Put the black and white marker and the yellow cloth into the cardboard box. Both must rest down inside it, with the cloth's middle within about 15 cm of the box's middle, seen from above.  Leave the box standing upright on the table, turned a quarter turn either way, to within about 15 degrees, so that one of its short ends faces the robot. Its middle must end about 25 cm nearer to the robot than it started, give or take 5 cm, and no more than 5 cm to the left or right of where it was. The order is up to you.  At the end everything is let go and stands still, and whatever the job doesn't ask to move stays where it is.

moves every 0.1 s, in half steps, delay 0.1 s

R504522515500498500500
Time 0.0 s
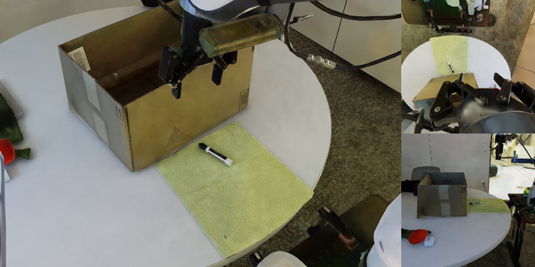C545 R497615397488599500417490445087e593534317

R509542529501496498500
R514564546501492498492
R519578560502490497492
R523584568503488495493
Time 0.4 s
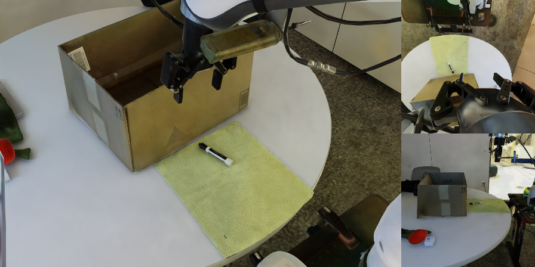C545 R497620400488599500417490444082e591534319

R524586571503488495495
R522584569503488495495
R522582569503488495495
R518558554503490495500
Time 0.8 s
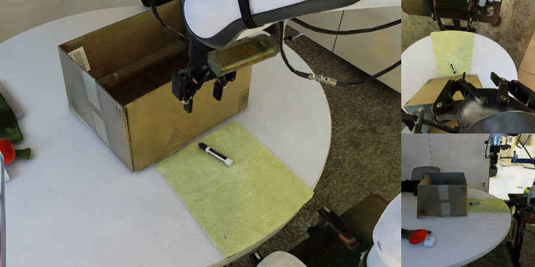C545 R500633408490600499420492441074e587533326

R518558554503490495495
R517560556503490495495
R518570564505488496495
R516556553505490496500
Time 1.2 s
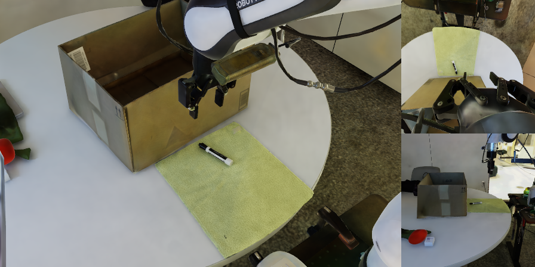C545 R502642414492600499422493438069e582533333

R517562556503490495494
R518564557503490495494
R520570565503488495495
R517554556502490497500
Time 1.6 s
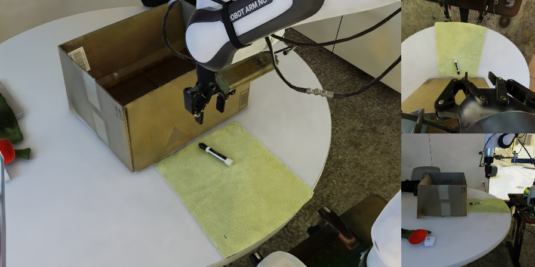C545 R505652420494600499424495435063e578534340

R514558559502490497495
R514560564503488495495
R514568571503488495500
R509554560503490495500
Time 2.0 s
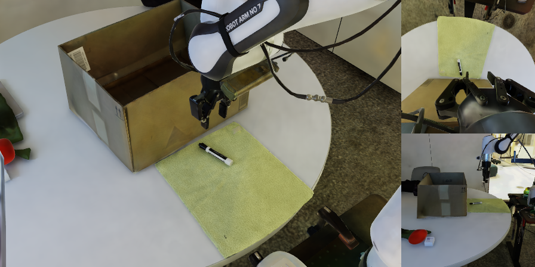C545 R507661426495600499426496433058e574535347

R509558563502490497495
R512562567502488497495
R514570574503488495500
R512556562503490495500
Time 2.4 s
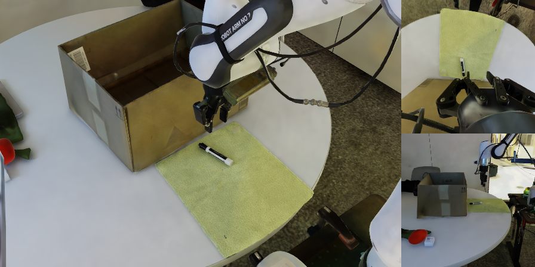C545 R509671433497600499429497430053e569538355

R509564560502490497500
R507568559502490497500
R509578563502488497500
R509562553502490497500
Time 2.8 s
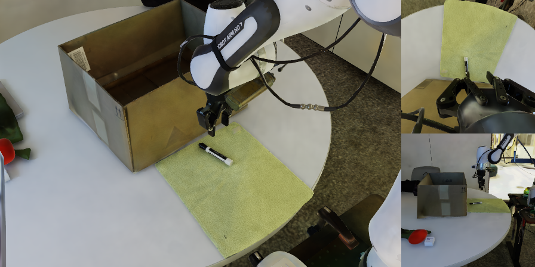C545 R511680438498600499431498428053e565542363

R507570549502492497494
R505572545504492498494
R504574542504492498495
R504568540504492498500
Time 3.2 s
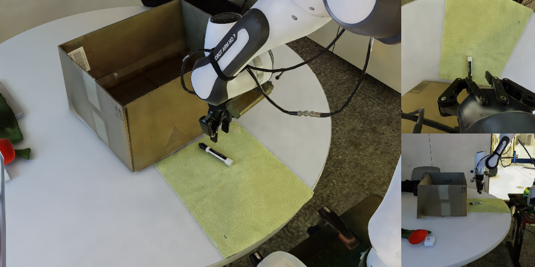C545 R512691443499600499432499426047e561547371

R505562535504494498500
R502550531503494500500
R500540527
R502532526
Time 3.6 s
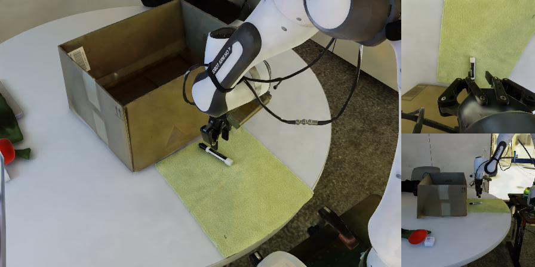C545 R513700444500600499433499425047e558552376

R500526524
R501522523
R501520520
R501520520
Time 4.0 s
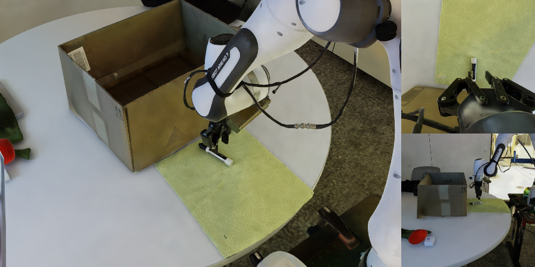C545 R513704445500600499434499425047e556555379

R501520520
R501516520
R501510520
R501504520
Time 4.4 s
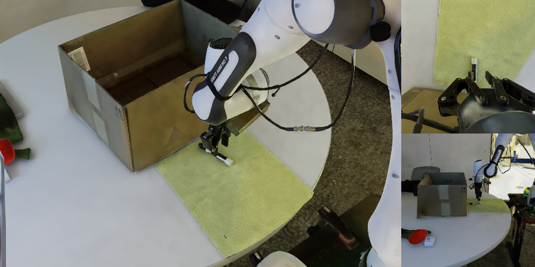C545 R513707445500600499434499425047e556556380

R501500520
R502500518
R503500517
R503502510
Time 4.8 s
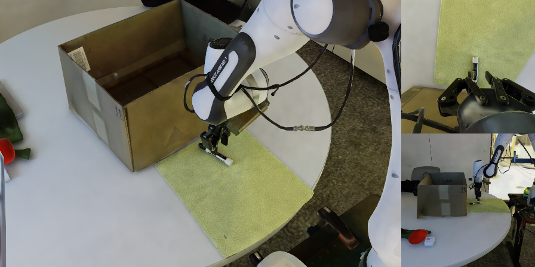C545 R513707447500600500434499425047e556557381

R501502506
hold
hold
hold
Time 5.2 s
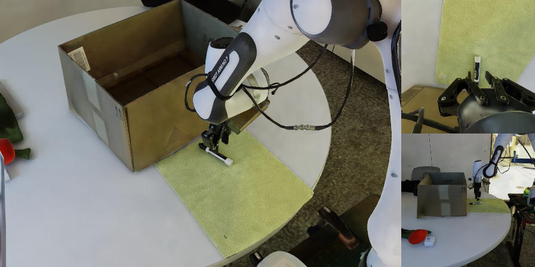C545 R513707448500600500435500424047e556558382

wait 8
R500522497
R500544497500502500500
R500556497
R501562498
R499546502
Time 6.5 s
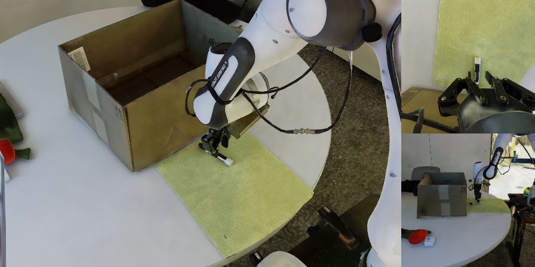C545 R513711447500600500435500424047e555559383

R497528505
R495512507501502498460
R495502507501502498460
R498500503501502498460
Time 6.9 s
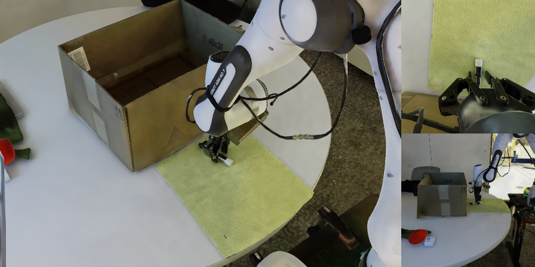C545 R513716447499600500435500424039e553562386

R500500500501502498467
R504502498500504497477
R504502498500504497483
R504502498498502499484
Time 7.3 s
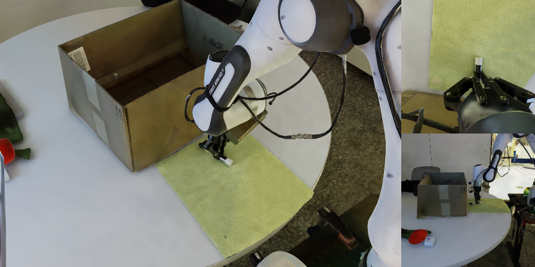C545 R513716448500600501435500424017e553563386

R504502498498500499484
R504502498
R504502498
R504502498
R504502498
R505484496
R507466493
R507428490
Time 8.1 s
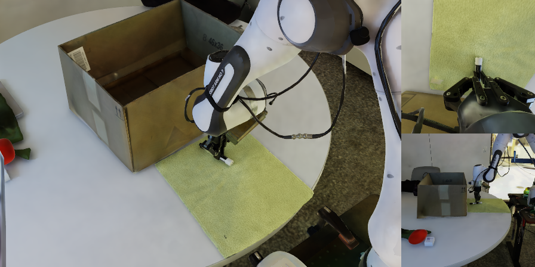C545 R513716448500600500434500425017e553562385

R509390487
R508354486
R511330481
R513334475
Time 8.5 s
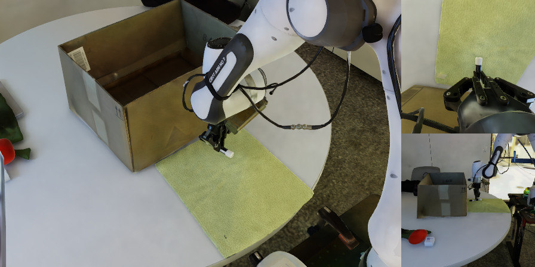C545 R513705449501600500434500425017e555557381

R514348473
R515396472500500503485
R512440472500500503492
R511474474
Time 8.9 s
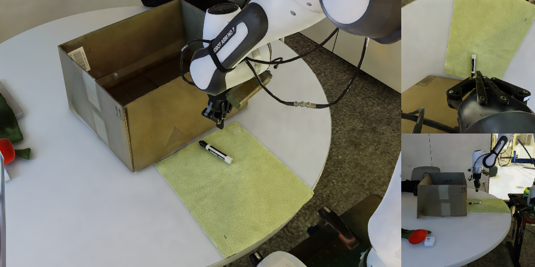C545 R513686449501600500434501425000e561547371

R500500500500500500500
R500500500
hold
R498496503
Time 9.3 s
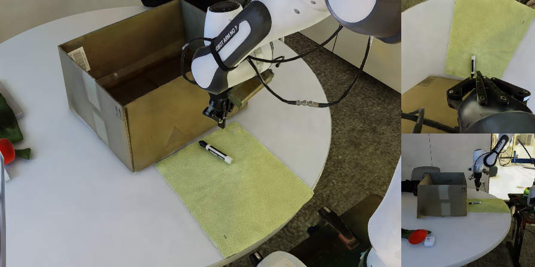C545 R514685448502600500434501425000e562546370

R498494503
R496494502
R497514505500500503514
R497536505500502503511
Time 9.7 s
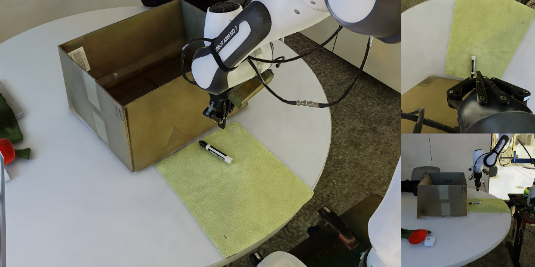C545 R514685448502600500434501425002e562547371

R497562508500502503527
R495576511502504504518
R492578514504504505517
R491564516504504505507
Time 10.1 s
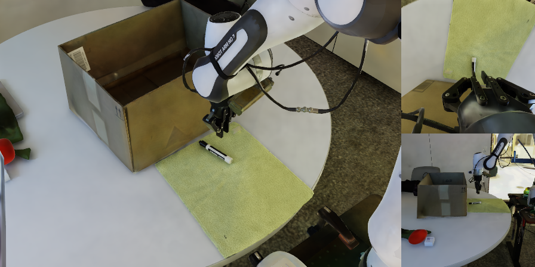C545 R515693447502600499433501425027e560549374

R491550516504502505516
R491536516504502505516
R491528516504502505513
R491524513504502505500
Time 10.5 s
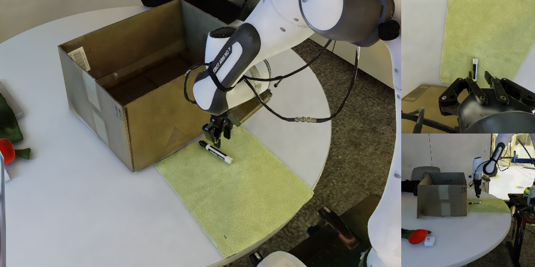C545 R515701448502600499433500426045e557554379

R491520513504502505500
R492520511504502505500
R492518511504502505500
R492518511504502505500
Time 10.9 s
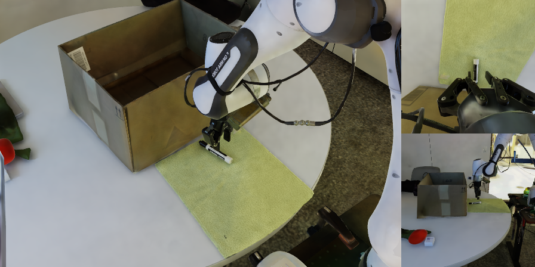C545 R515705448502600499432500426047e556556380

R492514511504502505500
R493508510504502505500
R493502510504502505500
R493500510504502505500
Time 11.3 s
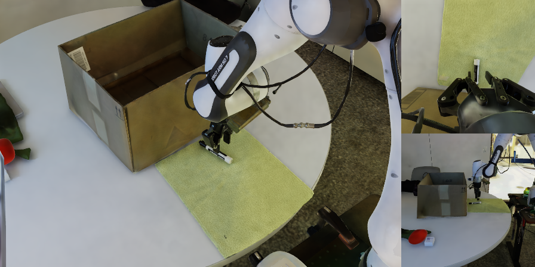C545 R515707449502600499432500426047e556557382

R491498509504502505500
R491498509504502505500
R494498505
R494500501
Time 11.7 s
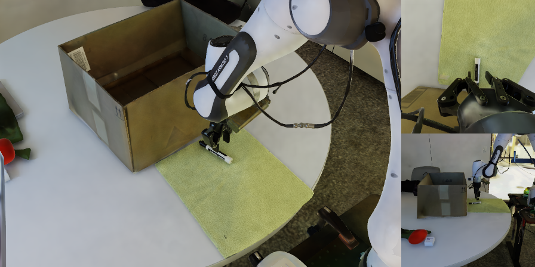C545 R514707450501600500432501427047e556558382

R497500498
R496500495
R496500495
R499500494
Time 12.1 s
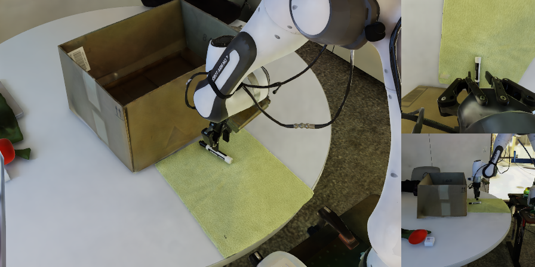C545 R514707450500600501432501427047e556558382

R501500496
hold
hold
hold
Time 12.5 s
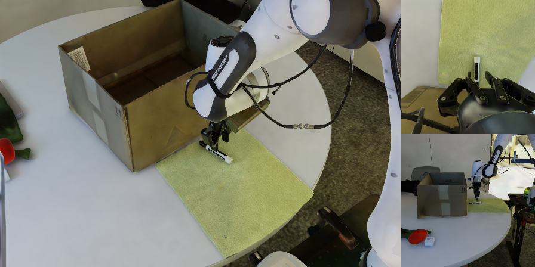C545 R514707450500600501431500428047e556558382

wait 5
R500512500500502500500
R500522500500504500500
R502532501500506500500
R500536503500506500500
R499530504500506500500
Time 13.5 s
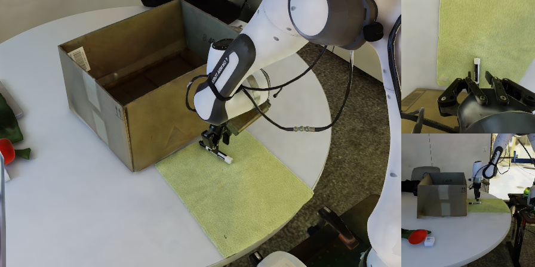C545 R514709449499600500430500428047e555559383

R500526507501506498500
R499522509
R497522510
R497524510
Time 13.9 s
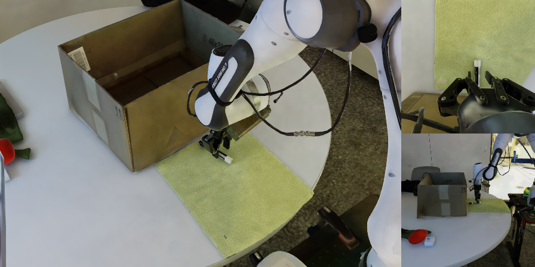C545 R514713449499600500430499429047e555560384

R497522510
R496518512
R495512514
R495508514501506498460
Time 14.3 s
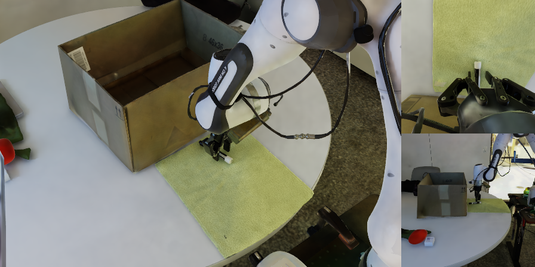C545 R515715448499600500430499429047e554562385

R494506515501506498460
R495506514501506498460
R496506512501504498467
R497506508500502497477
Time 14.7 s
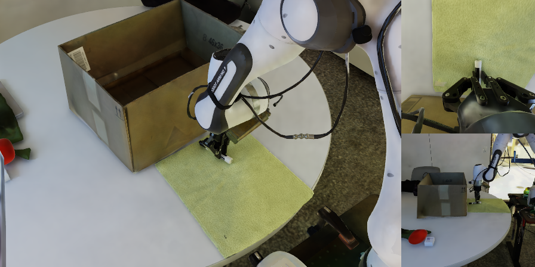C545 R514715449499600501429500430020e554562386

R500504503500500497483
R501504498500500497484
R502504497500498497484
R502504497
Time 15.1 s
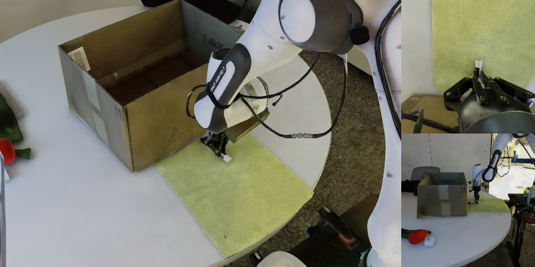C545 R514715450499600502428500431017e553563386

R502504497
R503504495
R503502495
R503502495
R503502495
R503502495
R502502497
R502502497
R502502497
R502502497
R502502497
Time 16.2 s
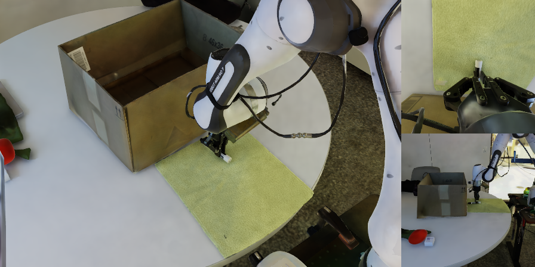C545 R514716450499600501428501430017e553563386

R503478495
R505454493
R507410490
R508366489
R508328489500496500490
R510352485
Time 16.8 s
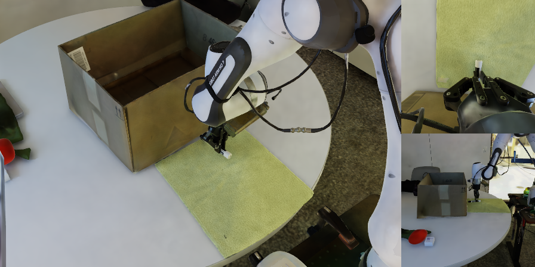C545 R513709451500600500428500430017e555559383

R513346478502492501490
R517346473502480501490
R517336473502468501490
R515332476500456503490
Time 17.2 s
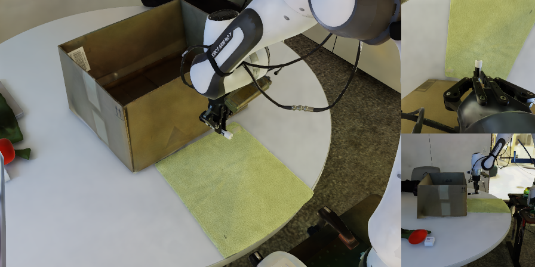C545 R513687451501600499432501426017e561549373

R516334477502448504490
R515348482502442504490
R514362488502440504490
R508376496500440503490
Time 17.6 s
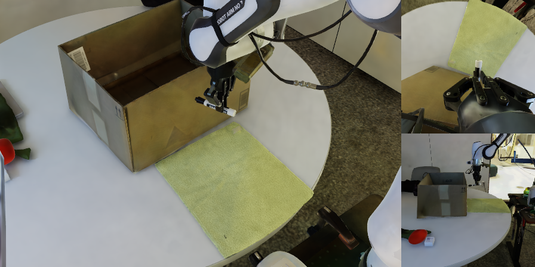C545 R513668450501600499449500414017e566542364

R503384507500440503490
R493392520502440504490
R486398530502440504490
R478408541502440504490
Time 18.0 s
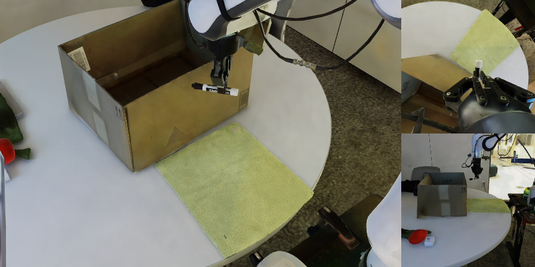C545 R513654451501600499474500403017e570539359

R473416549502440504490
R465428563502438504490
R456442576502438504490
R450460587500442503490
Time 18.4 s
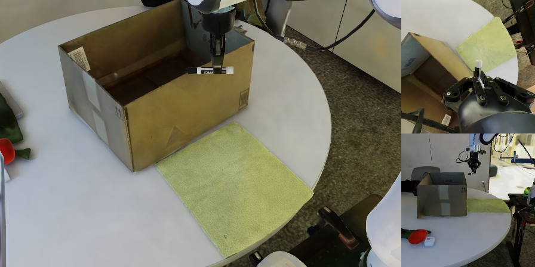C545 R509643457501600501502501400017e569540360

R446472597502444501490
R452480586502454501490
R450488587500456503490
R448492588500456503490
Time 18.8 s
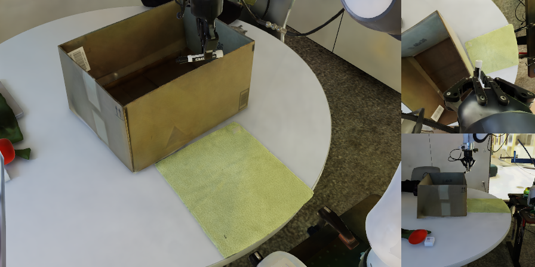C545 R503640468501600501525501403017e565545369

R449492589502458504490
R448504591502458504490
R445514591499458504490
R445522591499458504490
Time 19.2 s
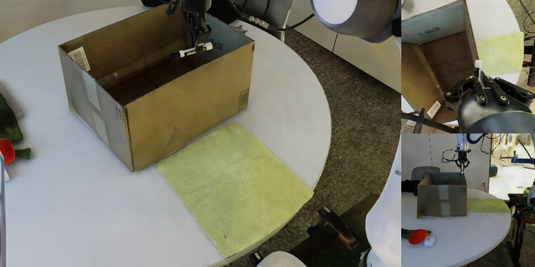C545 R497643479502600502542501409017e559553378

R450540585499462504490
R456552576499466504490
R462562568497470505490
R470540552498476506490
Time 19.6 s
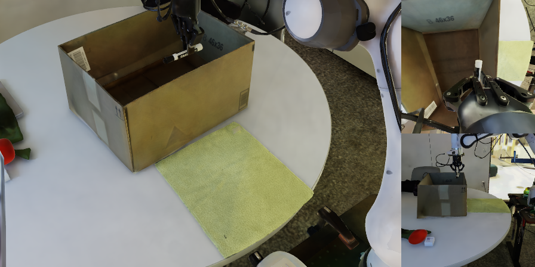C545 R491653489503600500557499418017e554566389

R476542542498482506490
R481546533498486506490
R483556527498486506490
R485540524498488506490
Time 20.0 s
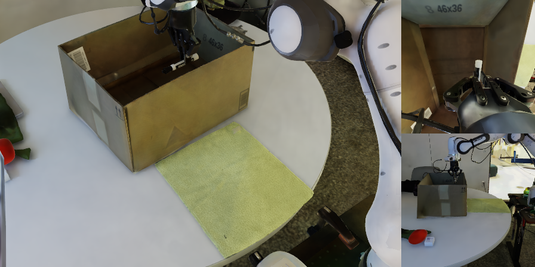C545 R489663492504600499560497420017e551574394

R485546521500490507490
R485552521500492507490
R486562520500492507490
R485546521503492507490
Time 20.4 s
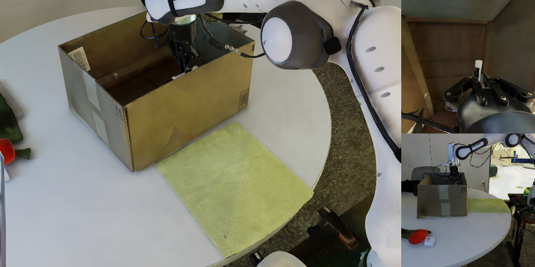C545 R489674492505600495561493421017e550580396

R484552523504492508490
R482554522504492508490
R483564520501492508490
R482546522501492508490
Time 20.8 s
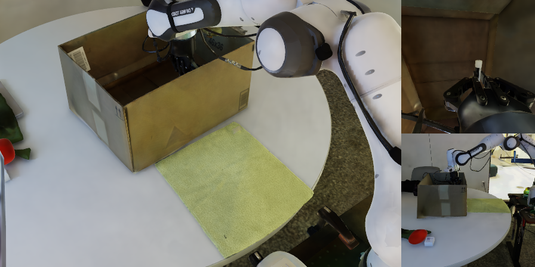C545 R490687491507600493561491422017e548587399

R481552523503494510490
R480552525504494508490
R481552523504494508490
R481548523504494508490
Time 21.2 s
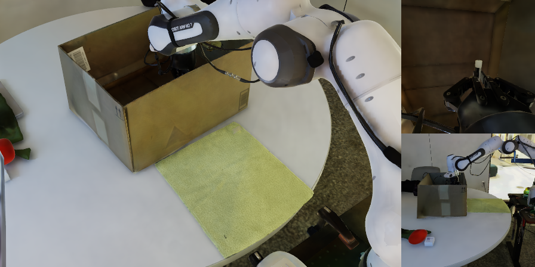C545 R490698491508599491561489422017e547594401

R480538525504494508490
R482528526504494508490
R480516528506494509490
R480508528506494509490
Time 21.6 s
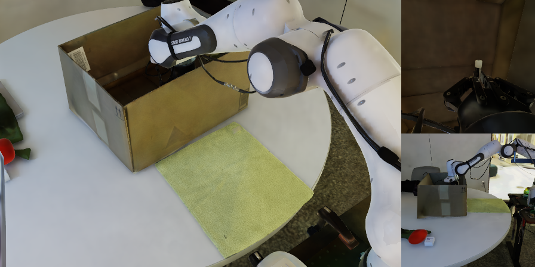C545 R490706491508599490561487422017e546600402

R482504526506494509490
R482500526506494509490
R484500526504494508490
R484500526504494508490
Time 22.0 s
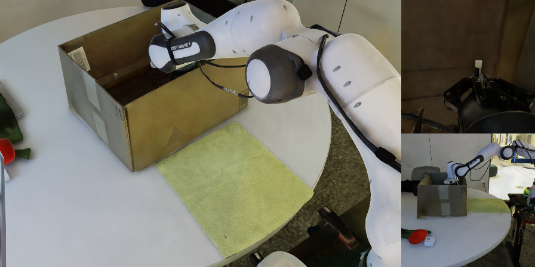C545 R490710491508599490561487422017e546603402

R485498524504494508490
R487492522504494508490
R487486522504494508490
R487480522504494508526
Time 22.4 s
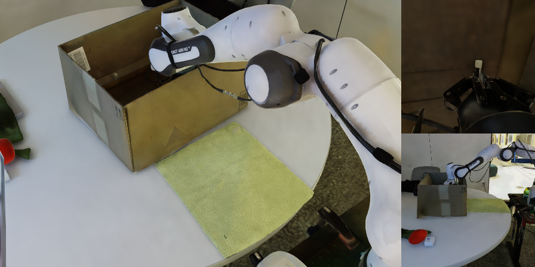C545 R490713491508599490561487422017e546606402

R485478521504492508526
R486478520504492508525
R487478518504494508517
R490482515503496507507
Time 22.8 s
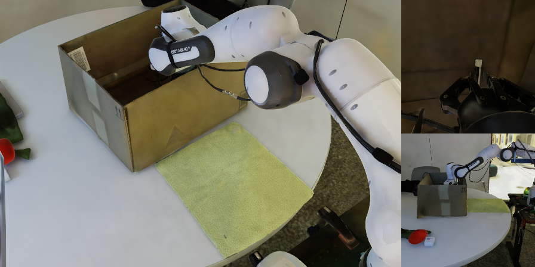C545 R489712492507599491562488423039e546607402

R490488510503496507500
R494492505
R497498500
hold
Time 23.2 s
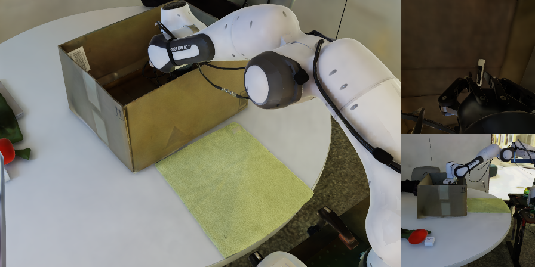C545 R488710494505600493564491424043e546607402

R503500495
R503500495
R502500494
R500500493
